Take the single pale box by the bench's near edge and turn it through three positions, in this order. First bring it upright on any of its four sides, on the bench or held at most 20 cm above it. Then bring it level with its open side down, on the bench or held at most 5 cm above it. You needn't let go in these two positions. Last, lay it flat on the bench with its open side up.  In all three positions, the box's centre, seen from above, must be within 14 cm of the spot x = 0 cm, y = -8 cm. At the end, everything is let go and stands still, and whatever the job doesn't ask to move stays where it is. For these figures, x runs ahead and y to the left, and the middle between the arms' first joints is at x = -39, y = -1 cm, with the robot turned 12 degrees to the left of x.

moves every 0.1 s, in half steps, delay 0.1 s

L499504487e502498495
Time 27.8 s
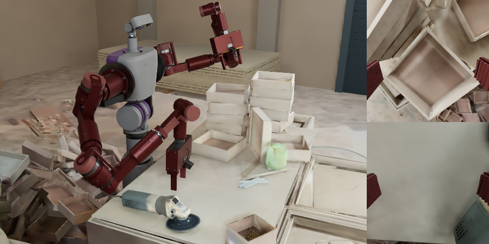C520 R493693588497600501468500405092e433666545 L562621767527596490414519453093e560611836

R498502505 L492514453499498507500e507490477
R498502505 L482532412498496514500e514482454
L470550375499494518500e519474430
L457568351501490522500e520466412
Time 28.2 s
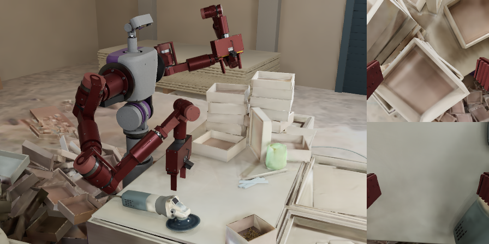C520 R493693587497600501468500405092e433666545 L559627750519598489414511450093e562608827

L444586339504486523500e516464399
L434602339506480524500e512462385
L428616346508476523500e503464380
L426626360510472517500e496466379
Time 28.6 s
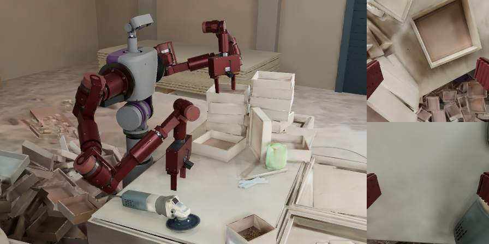C520 R493693587497600501468500405092e433666545 L547645721505600493420500440093e564602808

L430632380510470513500e488468380
L440630402510470508500e481474390
L455620424509472505500e478480402
L466602445508476503500e478484418
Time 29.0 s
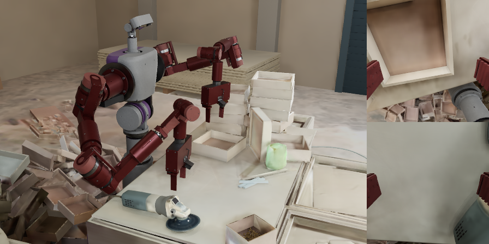C520 R493693588497600501468500405092e433666545 L533672697496600499435497424093e562596785

L481576463507480501500e481488438
L490544478504488498500e487492462
L497516493e495496485
L501504497
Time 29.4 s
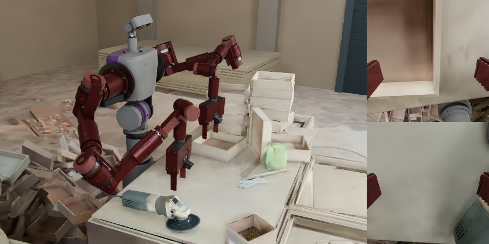C520 R493693588497600501468500405092e433666545 L529686690495600502445500417093e559594774

hold
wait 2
L501508497499498498500
L500518496498498495500
L496538491497500493500
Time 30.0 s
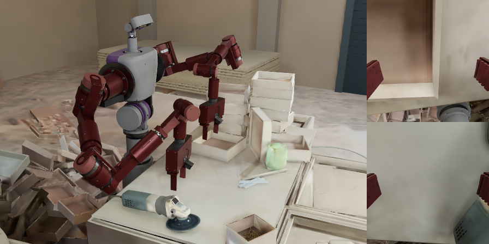C520 R493693588497600501468500405092e433666545 L530687690497600502446500416093e558595773

L494554487496500495500
L494562487497500499460
L494564487500500500460
L494554492502500499460
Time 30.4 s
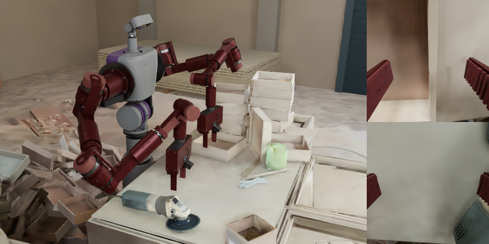C520 R493693588497600501468500405092e433666545 L528700687500600500445500416058e558599770

L497544497500500500473
L499528498500500500488
L500516500
L502508499500498500468
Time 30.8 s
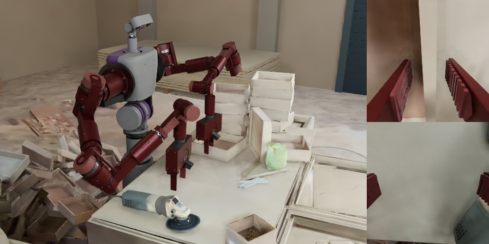C520 R493693588497600501468500405092e433666545 L528706686500600500445500416032e558602768

L502502499500500500469
L500500500500500500490
L500500500500500500493
L500500500500500500493
